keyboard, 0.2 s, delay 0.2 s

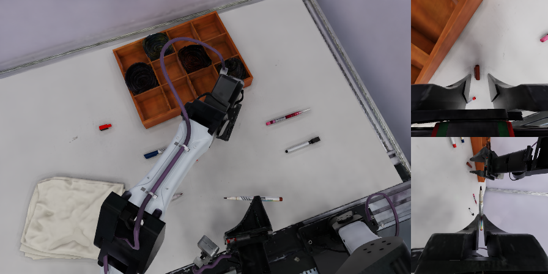R 112 639 23, -19 26 95, 0 -97 26, 9. L 27 726 235, 15 92 37, 93 0 -38, 42. Camera 755, 0 96 27, 100 0 0

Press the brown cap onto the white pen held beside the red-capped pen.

R> x9 L> r1
